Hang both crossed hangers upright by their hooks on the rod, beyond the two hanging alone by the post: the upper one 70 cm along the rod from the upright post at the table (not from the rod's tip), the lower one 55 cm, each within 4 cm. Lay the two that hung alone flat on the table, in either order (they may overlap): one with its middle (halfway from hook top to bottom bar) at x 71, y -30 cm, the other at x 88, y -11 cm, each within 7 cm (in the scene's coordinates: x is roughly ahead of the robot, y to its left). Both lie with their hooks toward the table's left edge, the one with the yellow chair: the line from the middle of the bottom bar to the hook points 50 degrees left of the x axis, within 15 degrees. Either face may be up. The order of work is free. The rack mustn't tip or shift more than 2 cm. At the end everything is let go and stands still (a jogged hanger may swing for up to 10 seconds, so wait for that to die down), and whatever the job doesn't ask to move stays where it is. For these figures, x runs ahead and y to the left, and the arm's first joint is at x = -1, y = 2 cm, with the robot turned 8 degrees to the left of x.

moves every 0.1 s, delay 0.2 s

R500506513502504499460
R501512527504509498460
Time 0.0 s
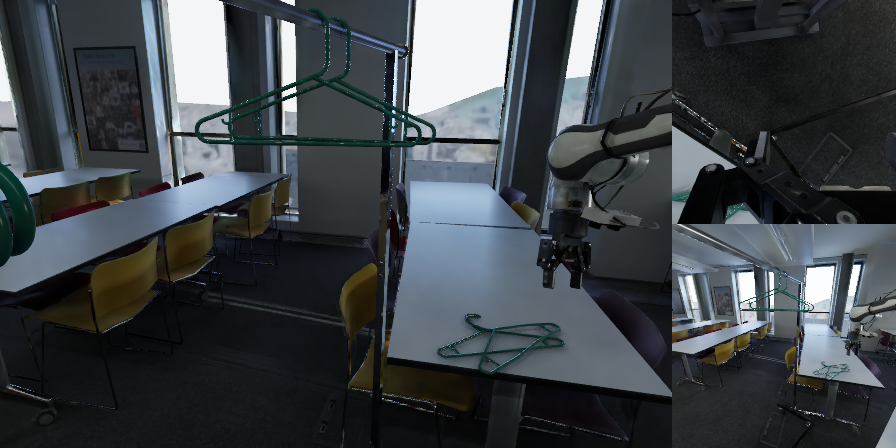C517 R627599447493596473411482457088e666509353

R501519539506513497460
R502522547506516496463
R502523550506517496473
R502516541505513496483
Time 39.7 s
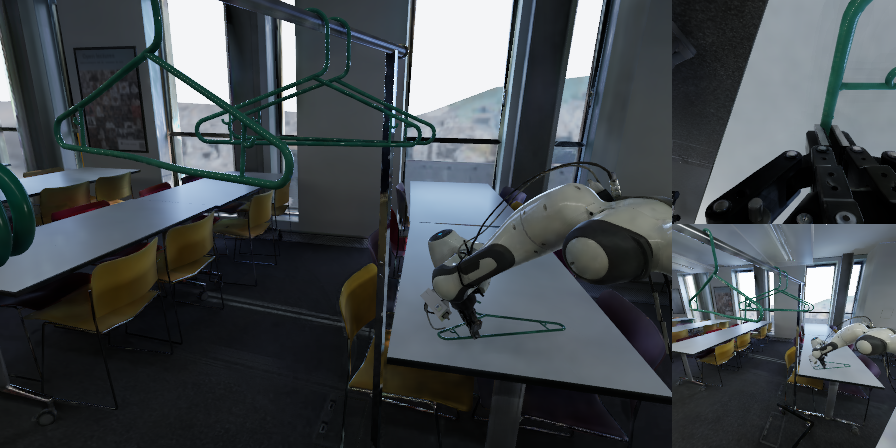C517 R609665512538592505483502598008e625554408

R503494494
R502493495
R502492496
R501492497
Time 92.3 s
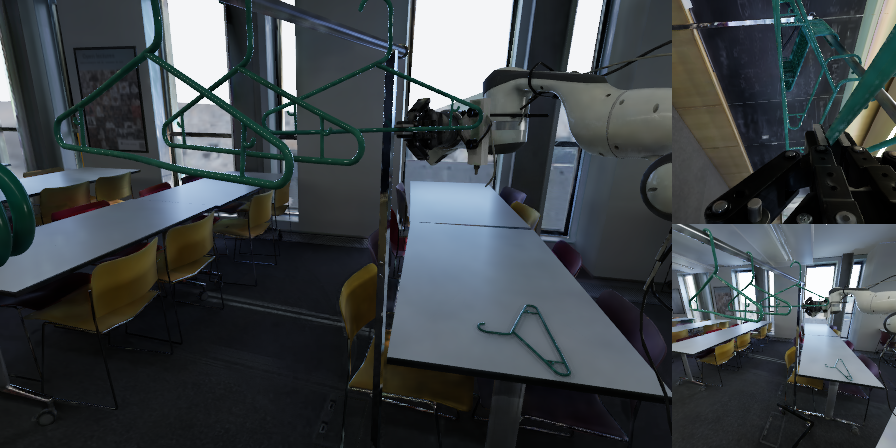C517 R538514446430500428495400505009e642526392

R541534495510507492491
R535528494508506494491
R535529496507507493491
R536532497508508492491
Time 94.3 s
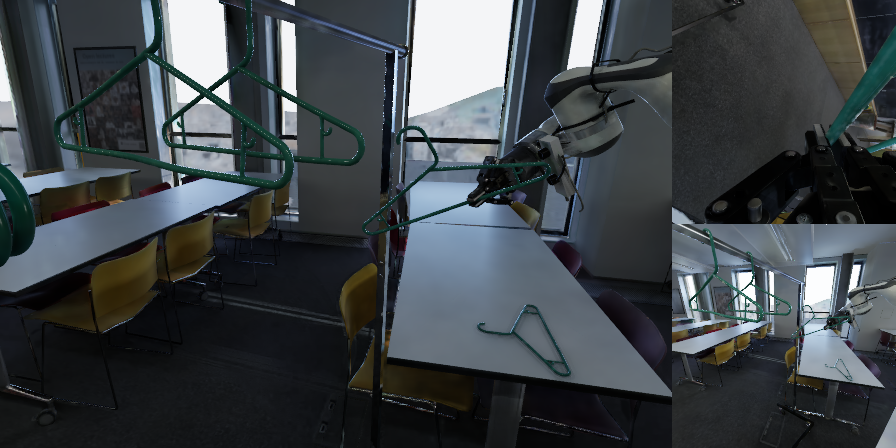C517 R580555463423552464449415486009e658512370

R533541505509509488491
R527534500508507490491
R527534501508506490491
R529536503509507489491
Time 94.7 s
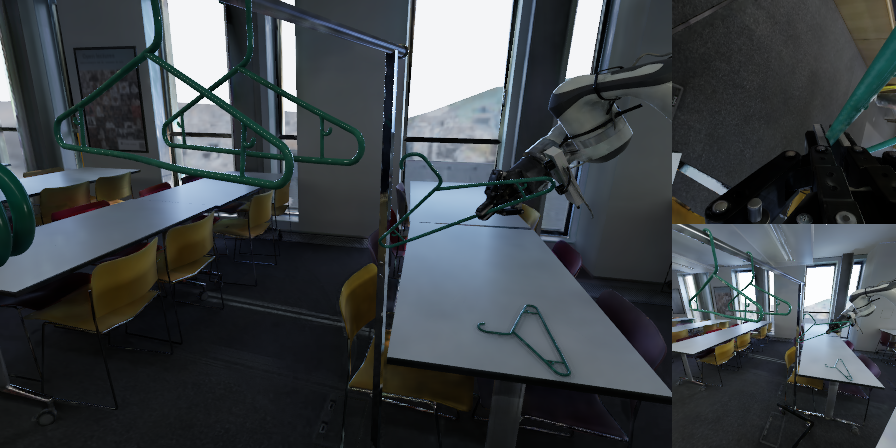C517 R587564468425561475440421487009e660511367

R532540507509508488491
R527533502508506490491
R526533503508507490491
R527534506509507490491
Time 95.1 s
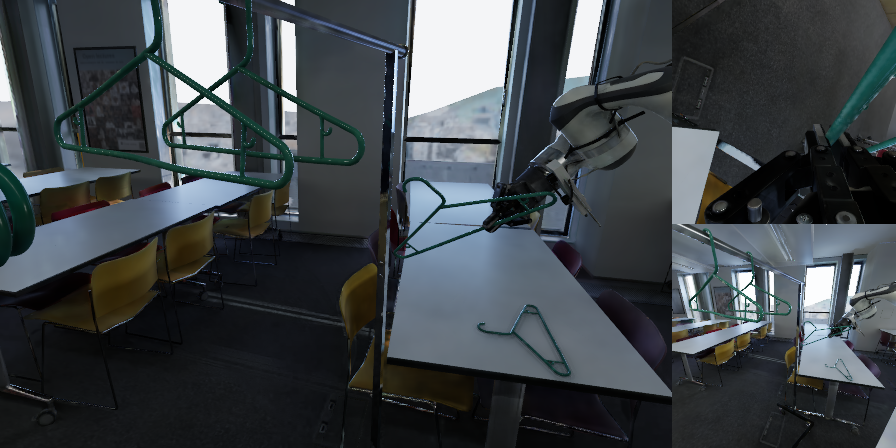C517 R594573473429569485432428488009e661511366

R529538510509508488491
R524531504507506490491
R523532506508506490491
R523533510508507490491
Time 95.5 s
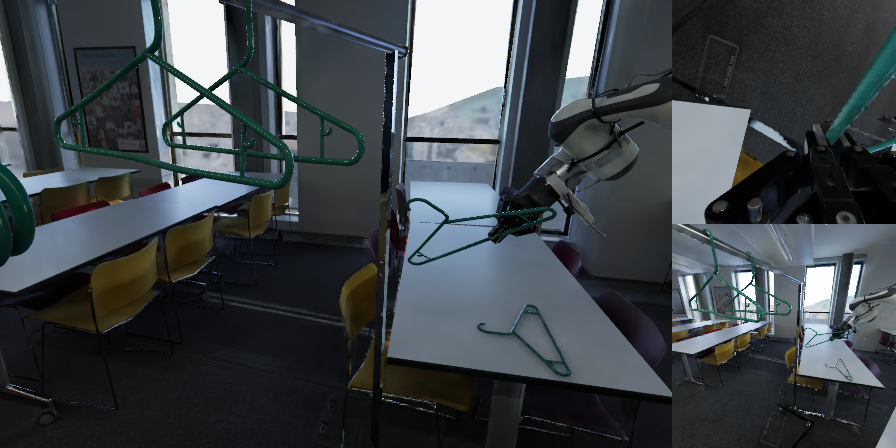C517 R601582480435576497424435490009e661511365

R524536515509509488491
R519531509507506490491
R517532512507506490491
R516533517508507489491
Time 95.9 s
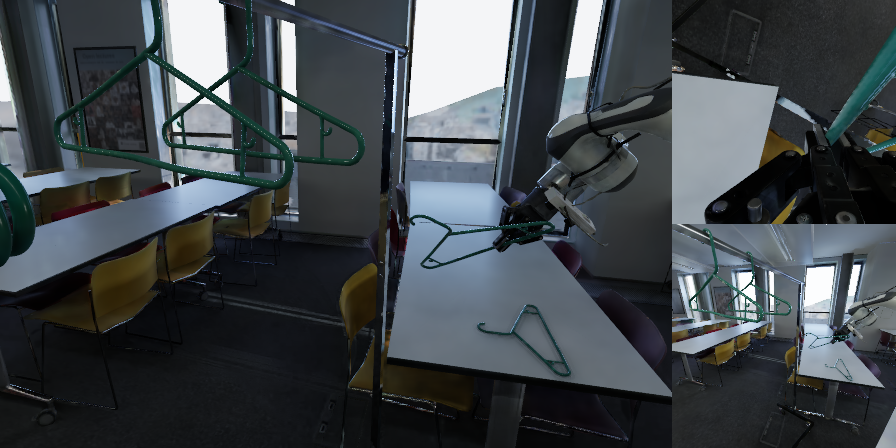C517 R606589486441580507420441493009e661511366

R518536523509509488491
R514531516507506490491
R512531517507506490491
R511532520508506490491
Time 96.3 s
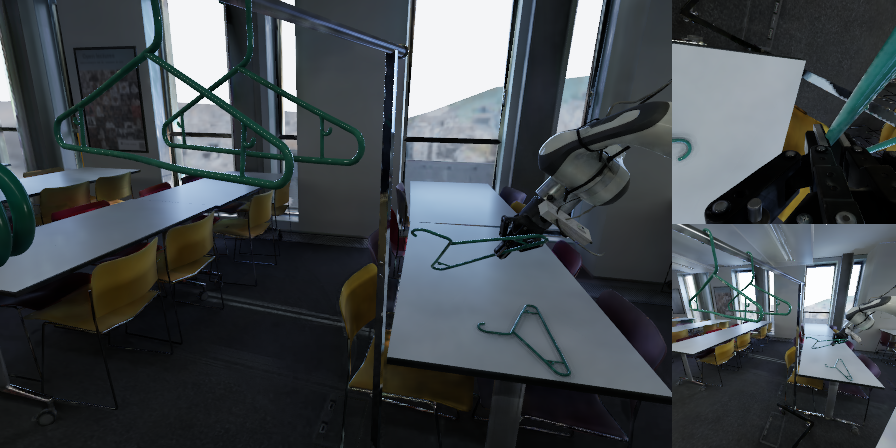C517 R611598496449584520414448497009e659512369

R512535524509508489491
R508530517508505491491
R507532517508505490491
R507533518509505490491
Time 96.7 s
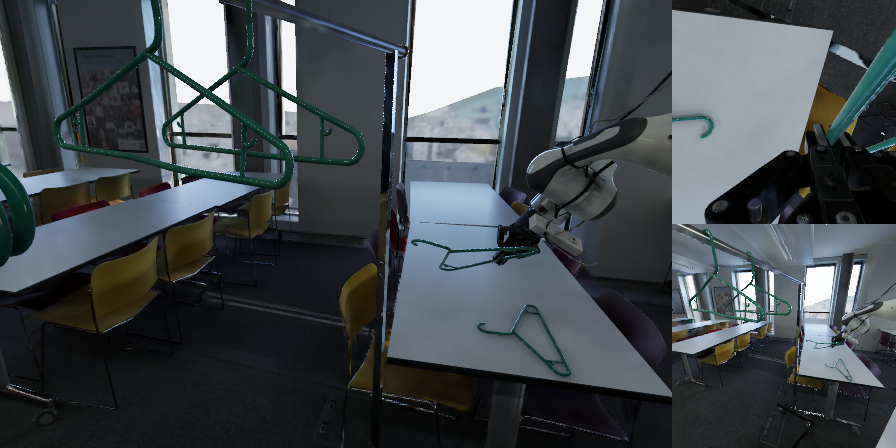C517 R613605504456585529411454501009e656513374

R508536522510506490491
R506531515507505491491
R504533516507505491491
R503533519509505491491
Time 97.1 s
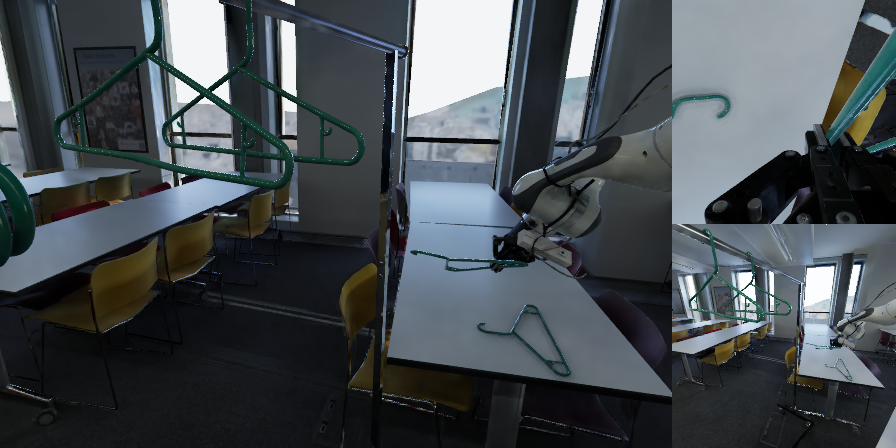C517 R616615513465585540408460505009e652517380

R503535523510505490491
R501529518508503492491
R500531520508503492491
R500532523509504492491
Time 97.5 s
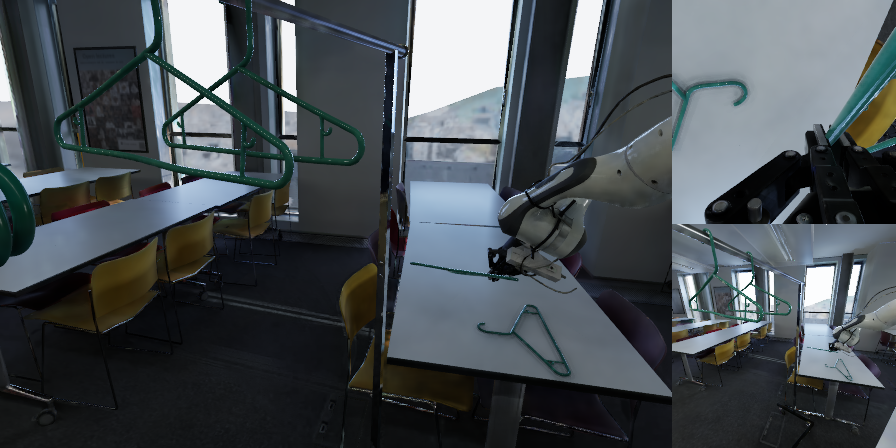C517 R617624518474584547406466509009e648521386

R499535526511505491491
R498530521509503493491
R496533521509503492491
R496534523509504492491
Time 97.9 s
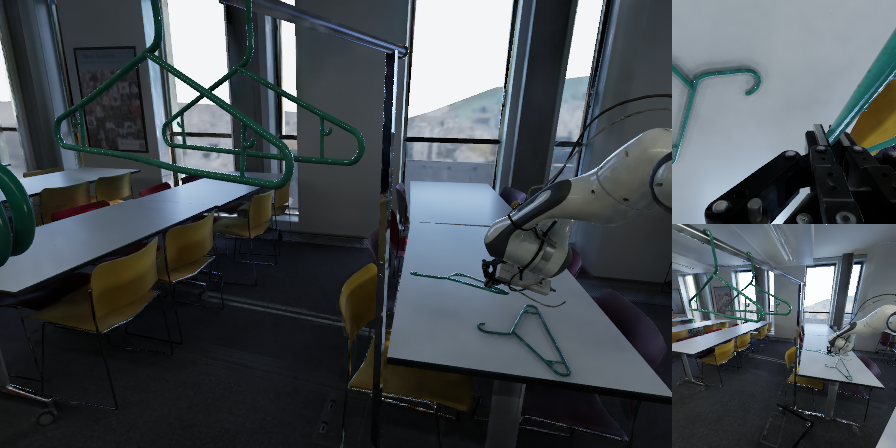C517 R618634525483581556405471512009e643527394

R497536526511505492491
R497529521509503493491
R498532522509503492491
R499533524510503492491
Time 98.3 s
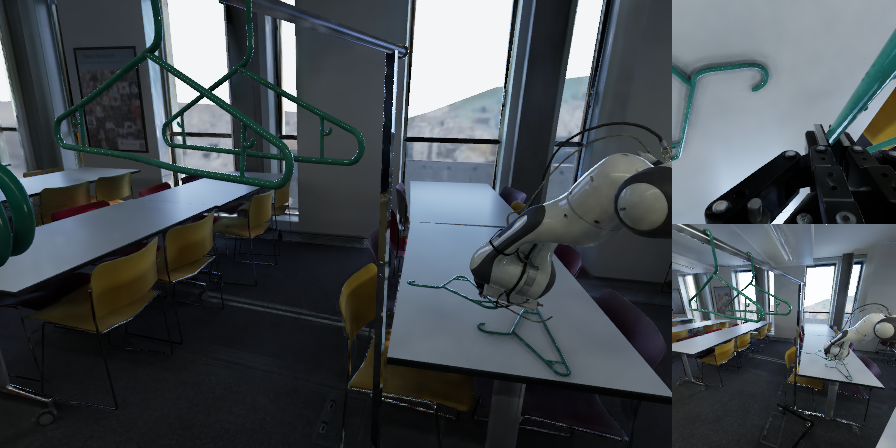C517 R617644531491577563404476516009e636537401

R499535526511504491491
R497530521509503493491
R497534519508503493491
R497536519508502493491
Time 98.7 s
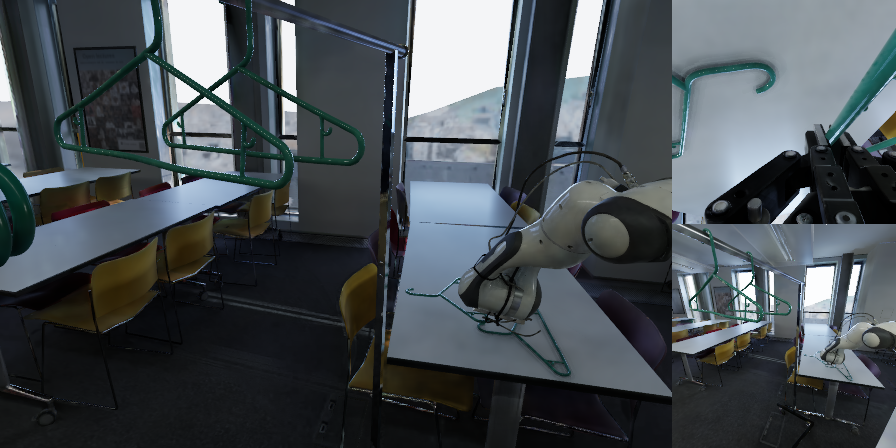C517 R617654537498573568404480519009e629548406

R499534518508502494491
R500534514507501495491
R501531510505500496491
R503526508504500496491
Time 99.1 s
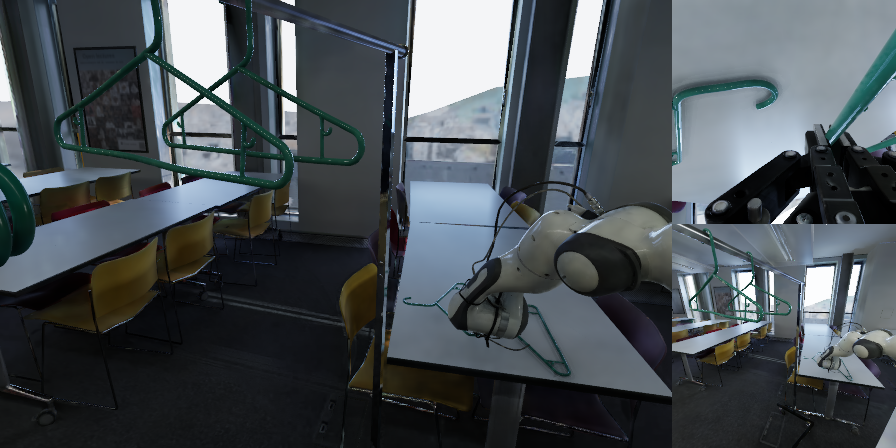C517 R615665541503569572404483521009e622561409

R503518506503500497491
R503513504503500498491
R502510502502499498491
R502509501
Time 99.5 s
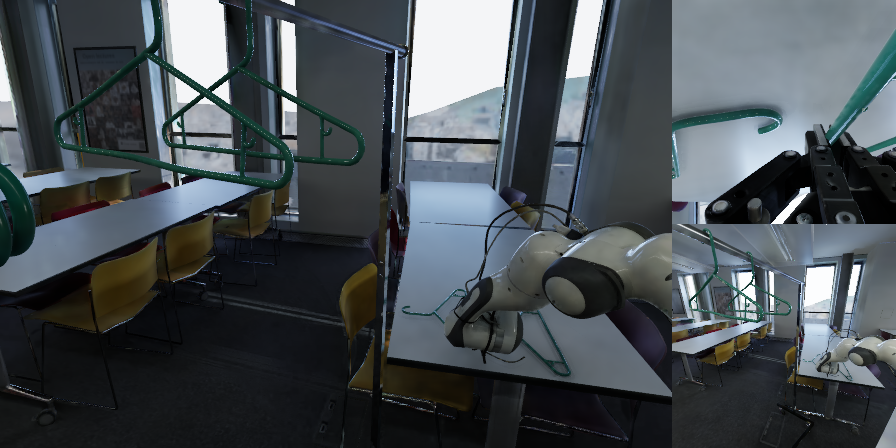C517 R615673543505568574404484522009e620570411

R503509500
R504509500
R504509500
R505508500
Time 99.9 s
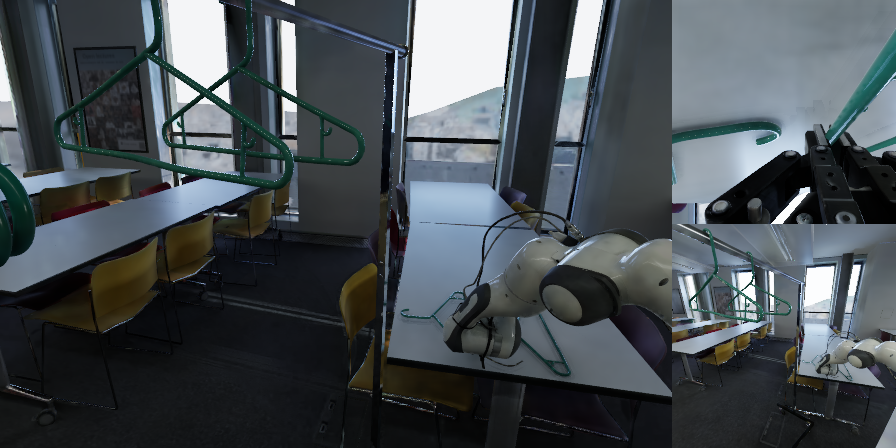C517 R615676543505567574404484521009e619573412

R505505500
R505503500
R505501500
R505499500
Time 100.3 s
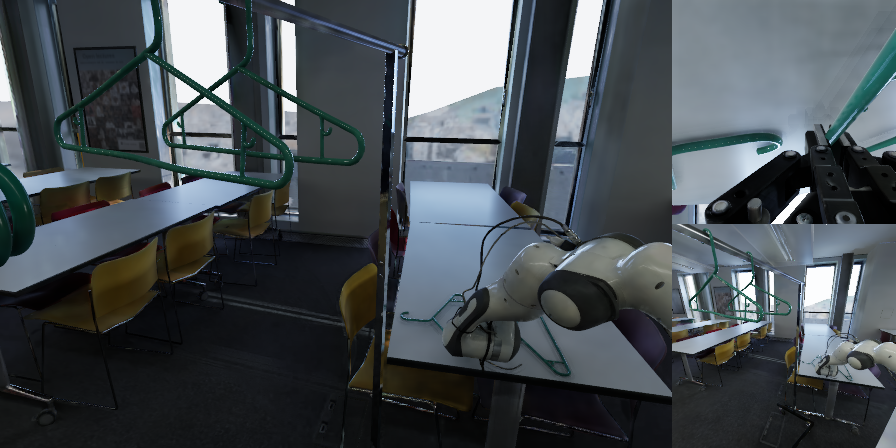C517 R615678543505567574404484521009e619575412

R505499500
R506499499
R505500499
R503501498
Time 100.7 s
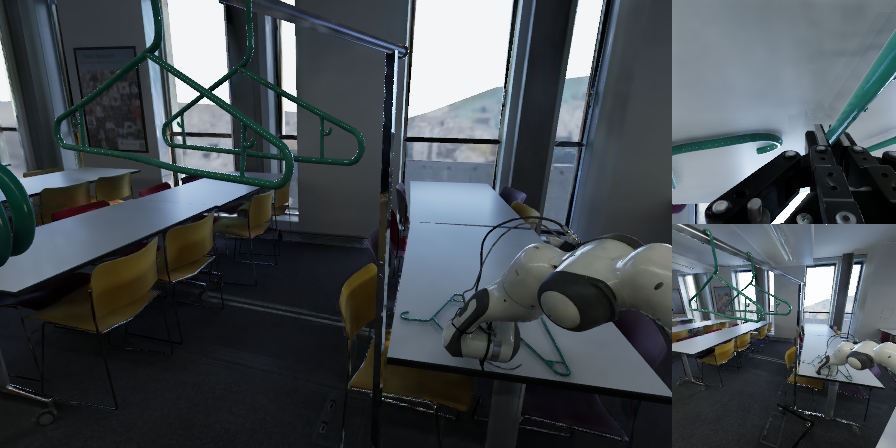C517 R615678544506567574404484521009e619575413

R500501498
R499500498
R498500498
R499499498
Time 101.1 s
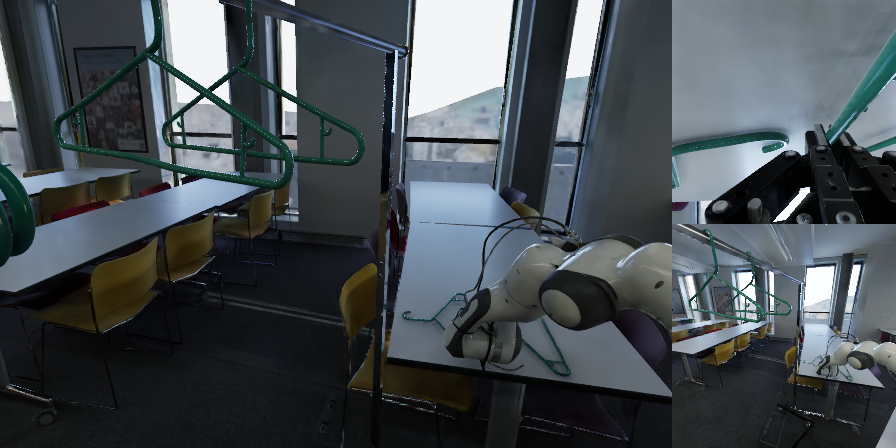C517 R616678544506566575403485521009e620575413

R500499498
R501499498
R501499498
R501499498
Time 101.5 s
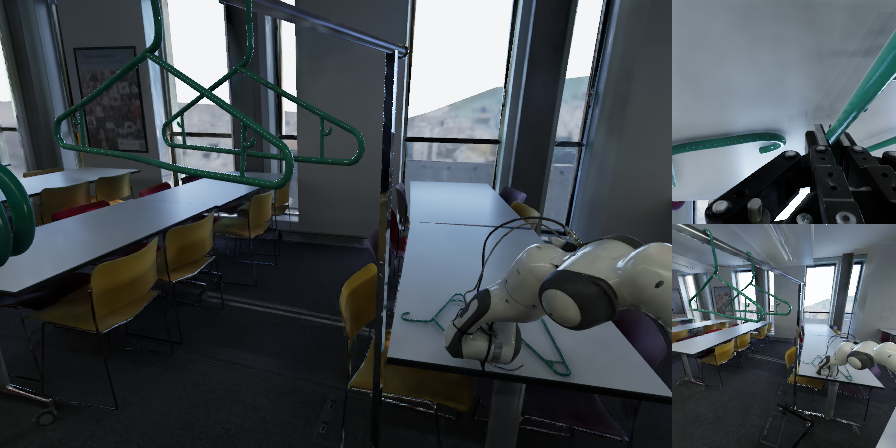C517 R616678543506566575403485520009e620575413

R501499498
R500499498
R500499498
R500499498
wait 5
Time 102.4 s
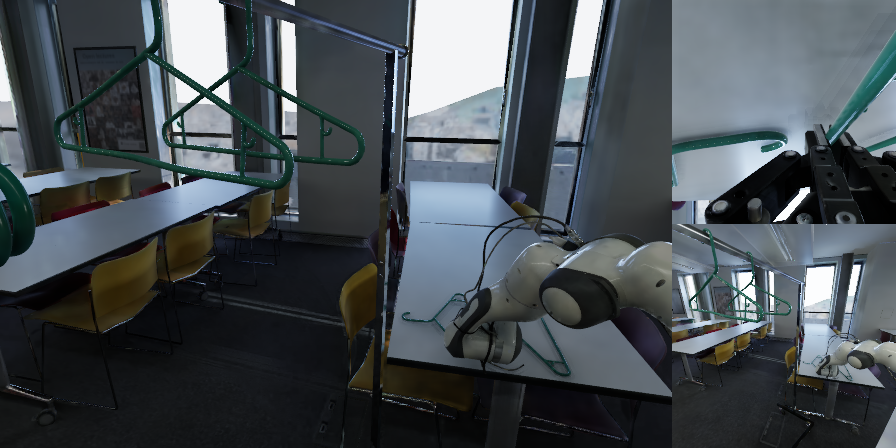C517 R616678543506566575403485520009e620574413

hold
hold
R500501500500500500523
R500501500500500500523
R500501500500500500522
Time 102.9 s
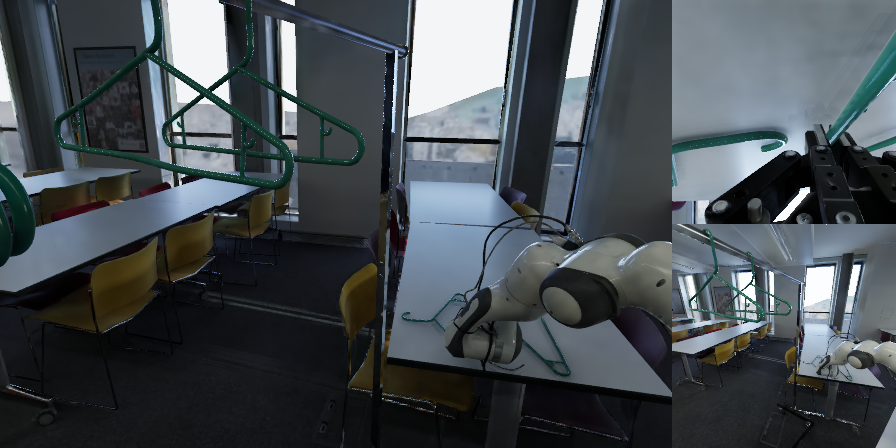C517 R616678543506566575403485520010e620574413

R500501500500500500512
hold
hold
hold
